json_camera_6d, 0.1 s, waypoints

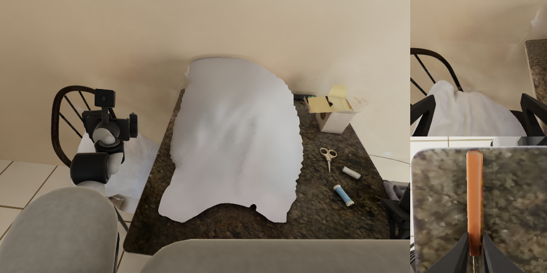R 475 254 499, -6 93 37, -99 -10 10, 14. L -265 -65 608, -12 -53 84, 98 6 18, 89. Base. Camera 560, 0 -70 -71
{"right": {"position": [0.475, 0.254, 0.499], "rotation": [-0.130, 0.356, -0.925, -0.990, -0.104, 0.099], "gripper": 0.014}, "left": {"position": [-0.265, -0.065, 0.608], "rotation": [0.147, -0.849, -0.508, 0.981, 0.061, 0.183], "gripper": 0.089}, "base": [0.000, 0.000, 0.000]}

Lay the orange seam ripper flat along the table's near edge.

{"right": {"position": [0.477, 0.256, 0.499], "rotation": [-0.125, 0.355, -0.927, -0.991, -0.098, 0.096], "gripper": 0.000}, "left": {"position": [-0.264, -0.065, 0.608], "rotation": [0.150, -0.851, -0.504, 0.980, 0.061, 0.188], "gripper": 0.089}, "base": [0.000, 0.000, 0.001]}
